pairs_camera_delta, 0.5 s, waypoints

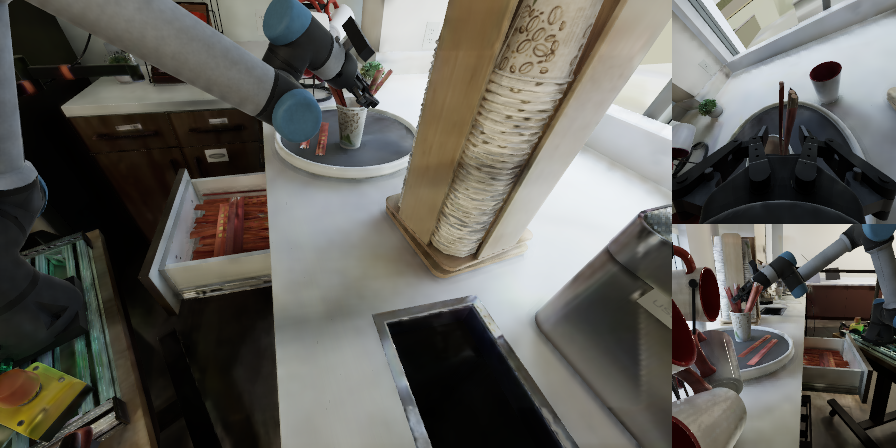R 83 -327 684, 60 5 80, 36 88 -33, 47. Camera 403, 2 -73 -68

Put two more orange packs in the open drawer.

position x=+3 y=-2 z=+4 rotation rx=+0.1 ry=+0.2 rz=-0.2 grip=+1
